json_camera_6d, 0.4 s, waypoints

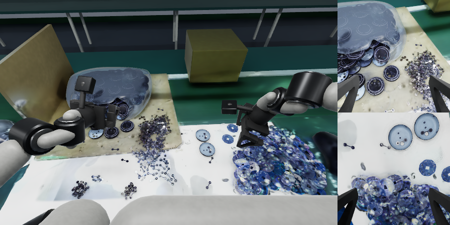R 237 71 555, -23 62 75, 26 -70 67, 89. L -212 -14 549, 18 -27 95, 98 14 -15, 89. Base. Camera 622, 0 -69 -72
{"right": {"position": [0.237, 0.071, 0.555], "rotation": [-0.937, -0.350, -0.002, 0.260, -0.699, 0.667], "gripper": 0.089}, "left": {"position": [-0.212, -0.014, 0.549], "rotation": [0.096, -0.954, -0.286, 0.979, 0.143, -0.147], "gripper": 0.089}, "base": [0.000, 0.000, 0.000]}

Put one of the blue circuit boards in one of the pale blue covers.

{"right": {"position": [0.237, 0.070, 0.555], "rotation": [-0.937, -0.348, -0.014, 0.254, -0.710, 0.657], "gripper": 0.089}, "left": {"position": [-0.212, -0.014, 0.549], "rotation": [0.096, -0.953, -0.286, 0.979, 0.143, -0.148], "gripper": 0.089}, "base": [0.019, -0.003, 0.011]}
